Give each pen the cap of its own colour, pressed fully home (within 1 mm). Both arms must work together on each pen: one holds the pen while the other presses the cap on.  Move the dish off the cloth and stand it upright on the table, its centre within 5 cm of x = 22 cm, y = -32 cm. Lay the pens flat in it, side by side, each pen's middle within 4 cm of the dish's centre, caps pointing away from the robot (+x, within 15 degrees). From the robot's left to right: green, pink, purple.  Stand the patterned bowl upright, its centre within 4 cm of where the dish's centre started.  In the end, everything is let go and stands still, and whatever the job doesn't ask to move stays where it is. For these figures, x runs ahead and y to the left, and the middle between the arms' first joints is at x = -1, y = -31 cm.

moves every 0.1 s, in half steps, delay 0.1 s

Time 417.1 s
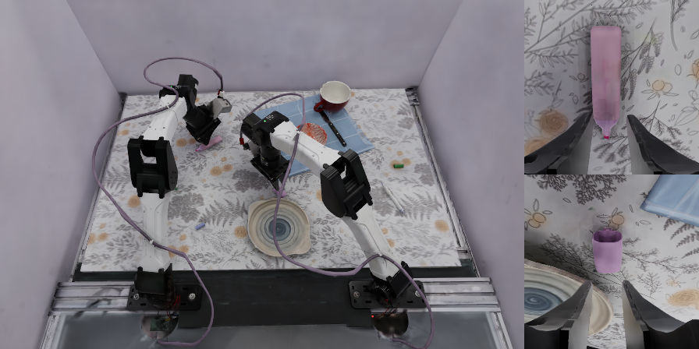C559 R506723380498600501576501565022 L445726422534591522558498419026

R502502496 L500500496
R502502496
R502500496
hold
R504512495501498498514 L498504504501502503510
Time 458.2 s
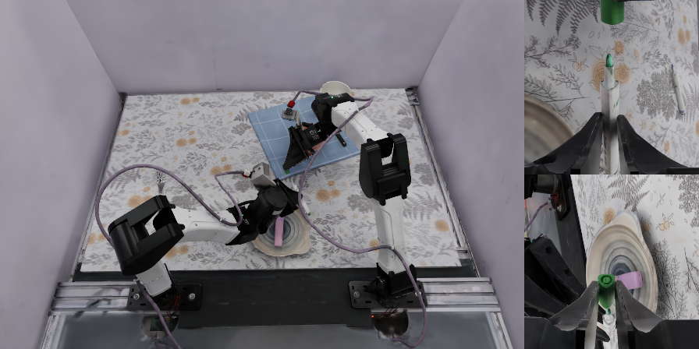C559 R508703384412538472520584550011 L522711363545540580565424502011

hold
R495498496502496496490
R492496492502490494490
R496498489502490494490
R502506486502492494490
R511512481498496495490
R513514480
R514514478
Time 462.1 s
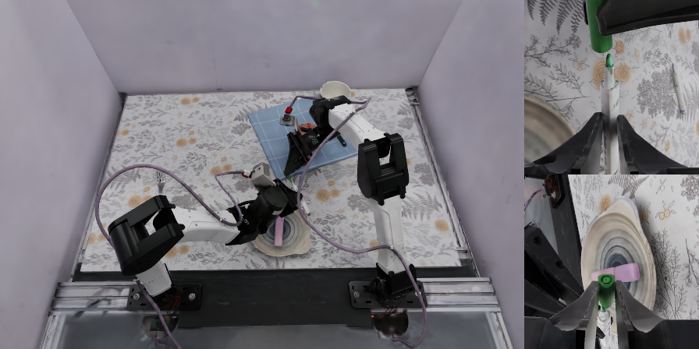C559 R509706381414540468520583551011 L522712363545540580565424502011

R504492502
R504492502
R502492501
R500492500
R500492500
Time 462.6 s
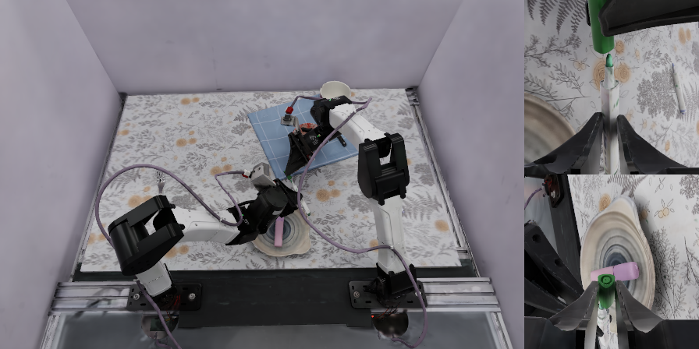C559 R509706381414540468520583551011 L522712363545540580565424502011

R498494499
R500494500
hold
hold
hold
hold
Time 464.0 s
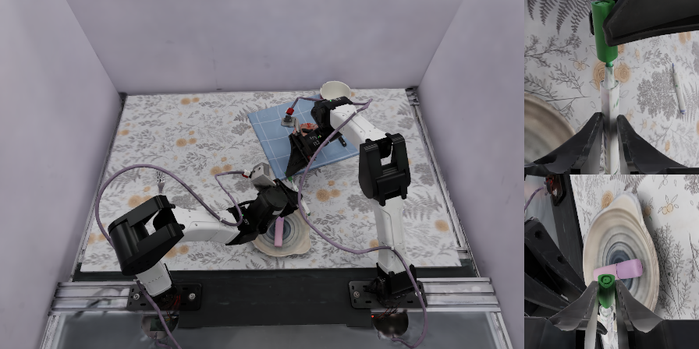C559 R510706380415540467520584550011 L522712363545540580565424502011

R502504501
R501504503
R500504504
R499504506
R499504506
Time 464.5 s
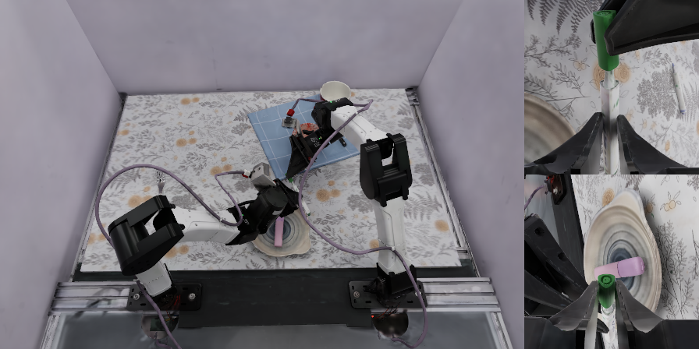C559 R510706379415540467520584550011 L522712363545540580565424502011

R499502506
R500502504
hold
hold
hold
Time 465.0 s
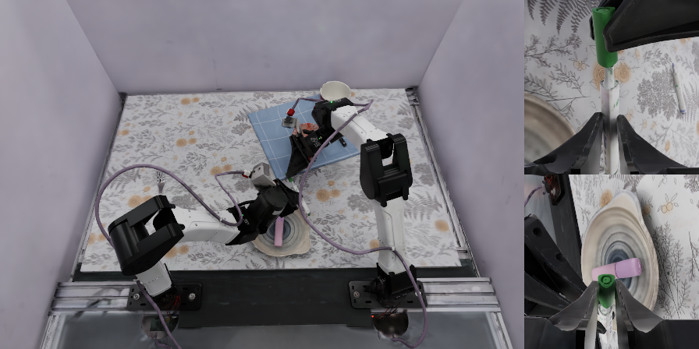C559 R510706379414540468520583552011 L522712363545541580565424502011

hold
R502502496
R505502493
R507504490
R507506488
R513510480
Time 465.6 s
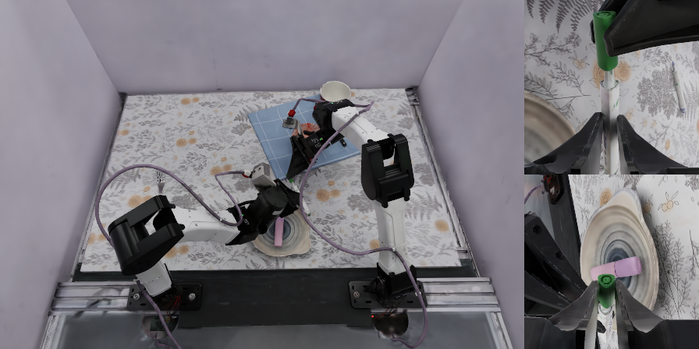C559 R511706378414540468519583552011 L522712363545541579565424502011

R519518471
R521520466
R522522464 L498496506
R518522469 L493494512503494499490
R513520475492498492490 L488494519503492499490
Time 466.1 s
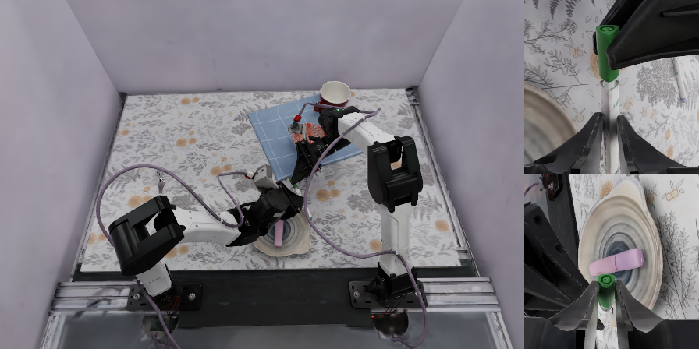C559 R514707375413538471517582555011 L523712360548542577565424501011

R510518478489498491490 L487492520503490499490
R510518478487498490490 L487492520503490499490
R510518478487498490490 L488492519504490500490
R510518476488498488490 L488492519503492499490
R510518476488498488490 L490492518503492499490
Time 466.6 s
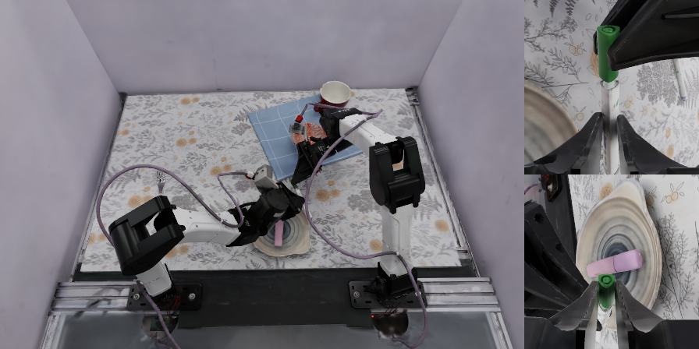C559 R514707375412537471516581557011 L523713360548542576565424501011

R506514485488498488490 L490492518503492499490
R502508490488498488490 L491490516503492497490
R500504496488498488490 L491490516503492497490
R500504496486498487490 L491490516503492497490
R497506497486498487490 L493494512503494499490
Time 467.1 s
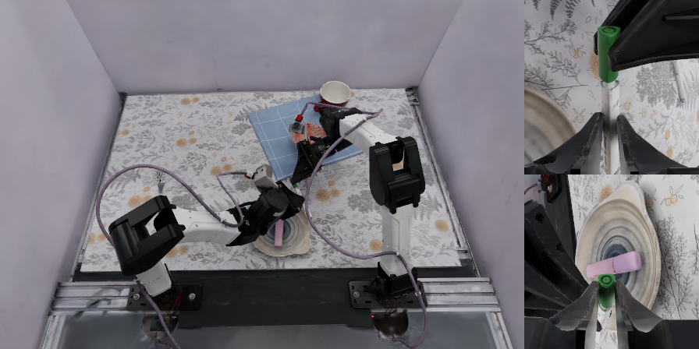C559 R513707375412537472515580558011 L523712361548542577565424501011

R497510497481498488490 L492500508501494503490
R494512498481498488490 L492504503
R494512498481498488490 L493506501
R498514495481500488490 L497506497
R501516494483500488490 L498508495
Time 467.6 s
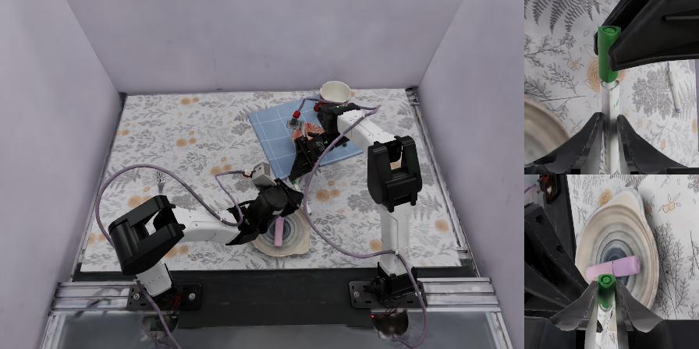C559 R512705377412538471515579559011 L522711363546539580564423501011

R501516492482500490490 L501508494
R501516492482500490490 L501508494
R501516492482500490490 L501508494
R501516492482500490490 L501508494
R501516492485500489490 L501506494
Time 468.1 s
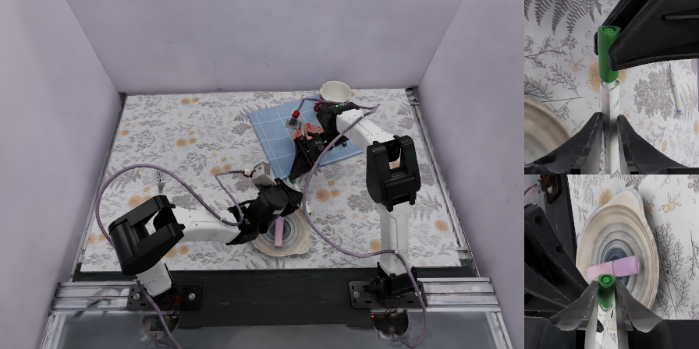C559 R512705377413539470516580557011 L522711363545540580565424502011

R503512493489500491490 L502504494
R505506493492502494490 L504500495
R505502493495500496490 L504498495
R502502494 L503498497
R502502494 L503498497
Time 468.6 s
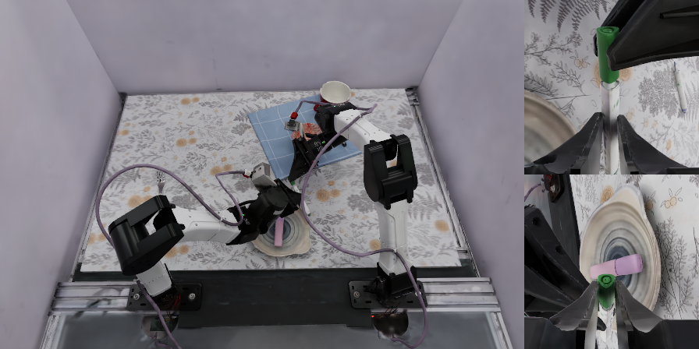C559 R512707377413539469518583553011 L522712363545541579565424503011

R502502496
R502502496
hold
R508508486
R515514476
R519518467
R521514466 L501494503
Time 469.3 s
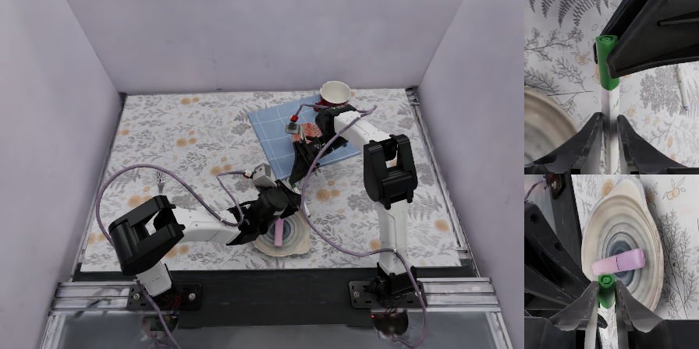C559 R513709375414539467519585550011 L522713361546543578566425503011

R519506476509500499490 L499486513506498496490
R514502482510498498490 L497484518509494495490
R510502487508496497490 L492482525509492495490
R507502488508496497490 L489482526509490495490
R507502488508496497490 L489482526509490495490
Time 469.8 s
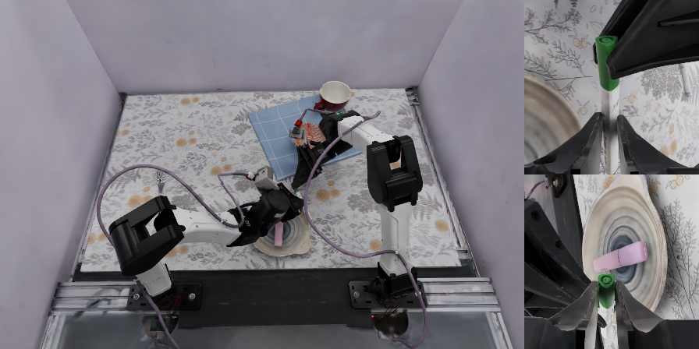C559 R514710372413537468519585549011 L523714359549545575566425502011

R507502488508496497490 L489482526509490495490
R507502488508496497490 L489482526509490495490
R507502488508496497490 L489482526509490495490
R507502488508496497490 L489482526509490495490
R503496497508496497490 L489482526509490495490
R499494502508496497490 L489482526509490495490
R497492507508496497490 L489482526509490495490
R493490512507496499490 L489484526508490497490
R490492513505496498490 L489488521507492499490
R490496513 L489494515506492501490
R489498510 L490500509505494504490
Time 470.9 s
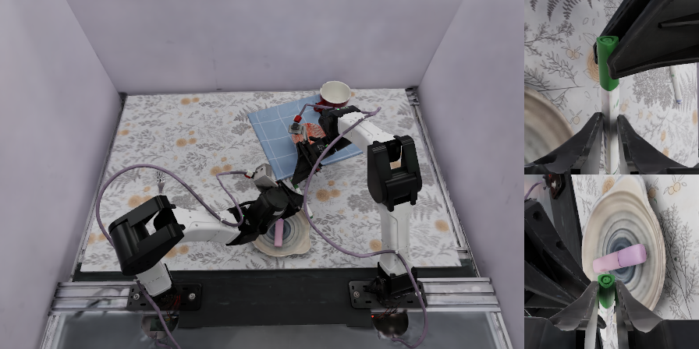C559 R514707375413539469519583552011 L523712361548541577564423502011

R492500509 L494502504
R494502504 L496504500
R497504503 L499504497
R497504501 L500504496
R497506501 L500504496
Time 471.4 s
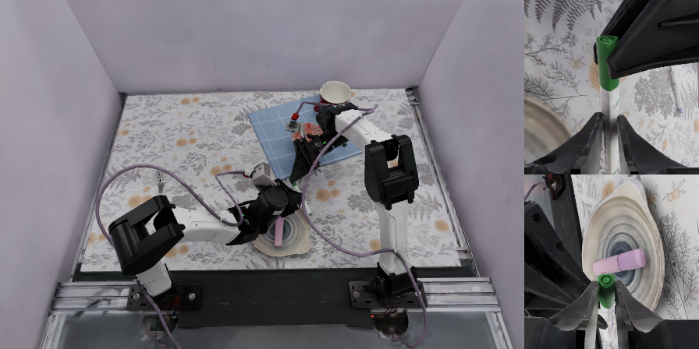C559 R513707376414540468519583552011 L522711363546540579564423502011

R497506501 L500504496
R497504501 L500504496
R497504501 L500504496
R497504501 L502504496
L502502496
L502502496
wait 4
R502502501502500501515
R499502502502500501515
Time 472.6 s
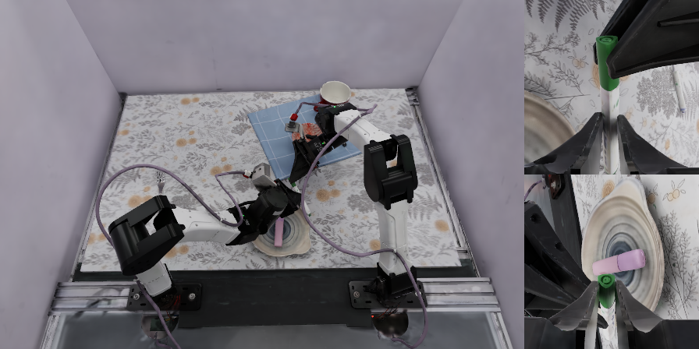C559 R512707376414540468519583552011 L522712363545541579565424502011

R501500503502502501514
R492492508505502509500 L521502481495514496490
R488486512507502514500 L537504466492524494490
R487484514509502515500 L537504464490524493490
R487484514509502515500 L537504466490524493490
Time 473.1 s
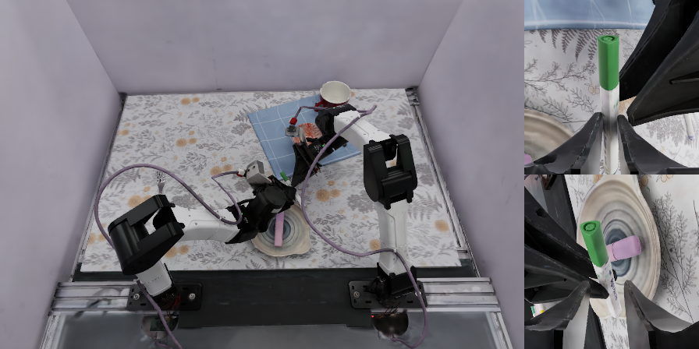C559 R514710374417545466524583550025 L517711368535538585567426506011

R494480515507502514500 L531504470492522494490
R505478513504502511500 L523504471492520492490
R528476516506504502500 L509508473489518500490
R548472521507506494500 L496512474487516505490
R573474523510510482500 L490508474483518514490
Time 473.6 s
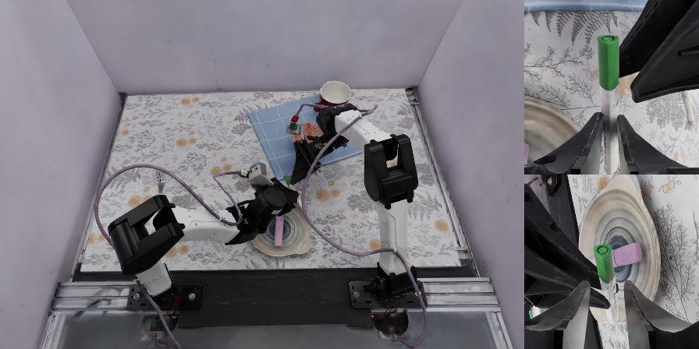C559 R515708376415541468522583551025 L519713365540541582567426504011

R591478517513510471500 L482510471478520521490
R587482509514508467500 L483514473477520523490
R593480501516508463500 L484510478476520525490
R597484496517508460500 L485504478474520526490
R591492491512508462500 L488498477477520523490
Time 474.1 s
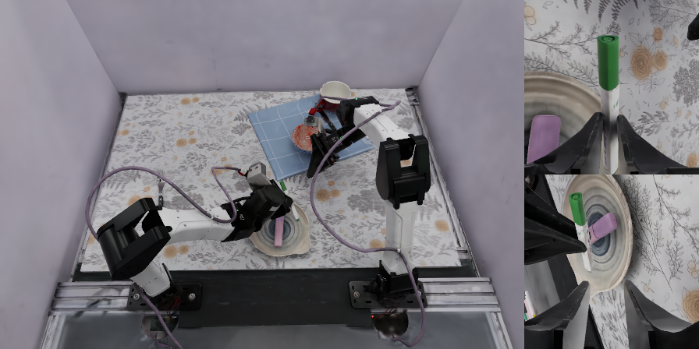C559 R528706380418553477536578552025 L514716361539554574577436506011

R601500489509510458500 L485496474474520524490
R603506488508512456500 L482498471474520526490
R595506487507510457500 L483498473474518524490
R601504489510512456500 L482496471474518524490
R603504494513512455500 L479498469472518525490
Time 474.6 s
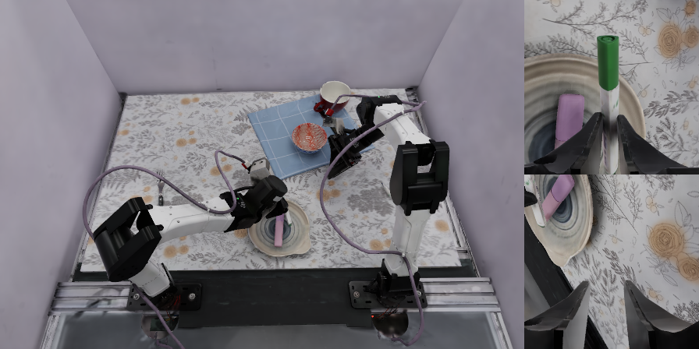C559 R544707379429569486554566553025 L511716357535568564586450507011

R595506493511512459500 L480498470474516524490
R602508496512514457500 L480498470472516525490
R605512495513514455500 L477504466470516529490
R597510496511512459500 L479508467471516527490
R602510496512514457500 L476518466469516530490
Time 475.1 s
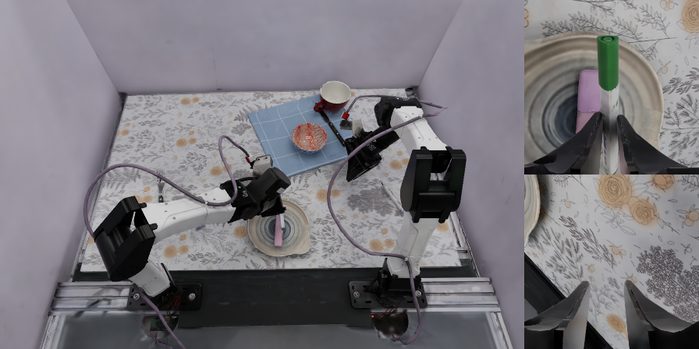C559 R560709378443582494569552550025 L507713354528579555593464505011

R607512500513514455500 L473524462467516531490
R597512496512512457500 L476522466468514528490
R603514499513514455500 L477524468468514530490
R607516498514514454500 L477528468468514530490
R598516499513514455500 L481530472470512529490
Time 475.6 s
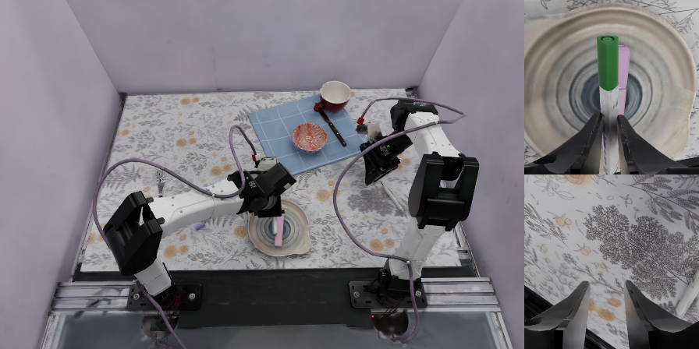C559 R575712377460591502581535547025 L503715349517589543598480501011

R595518502512514457500 L484530476472512525490
R585520504513512460500 L486528477473510521490
R579520504512512462500 L493522482475508518490
R572516505511512465500 L494520484477506514490
R560506506511510470500 L496516485480504511490
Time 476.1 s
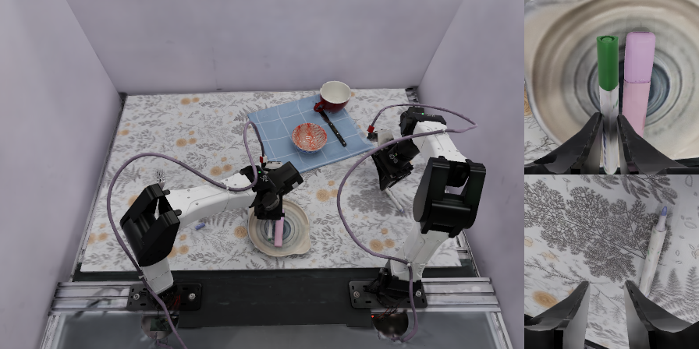C559 R587718376477597507589518542025 L500720347506594534600495496011

R549506508511508474500 L497516486481504509490
R539506506510508478500 L498514488484502506490
R533506505509508480500 L500514489485502504490
R533506505509508480500 L500514489485502504490
R530506506508506482500 L500514489486502503490
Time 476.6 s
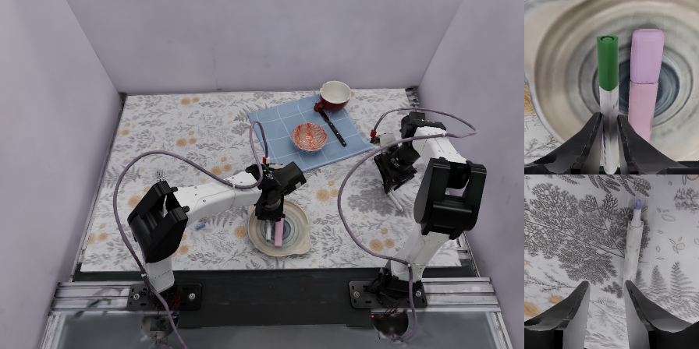C559 R592722375484598510591511540025 L500722346502595530600499494011

R528504506508506482500 L502516490485500504490
R527500507508506482500 L502514490486500503490
R525496507507506483500 L504512491486500503490
R522490505506504485500 L501508492487500501490
R520488504506504487500 L504506491487500499490
